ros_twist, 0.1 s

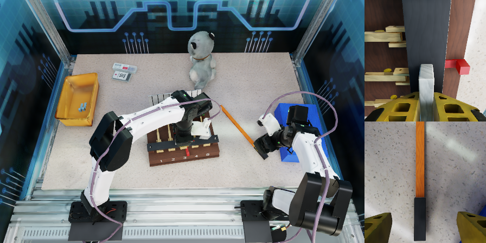R 246 -311 83, 38 24 -89, 54 -84 1, 60. L 240 4 94, -2 3 -100, -99 -14 1, 10. Camera -173 7 956, 50 0 -87, -1 -100 0

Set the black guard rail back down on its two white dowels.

right_twist: {linear: {x: 0.011, y: 0.004, z: 0.080}, angular: {x: 0.00, y: 0.00, z: 0.00}}
right_gripper: {position: 0.060}
left_twist: {linear: {x: -0.004, y: 0.000, z: -0.005}, angular: {x: 0.00, y: 0.00, z: 0.00}}
left_gripper: {position: 0.000}
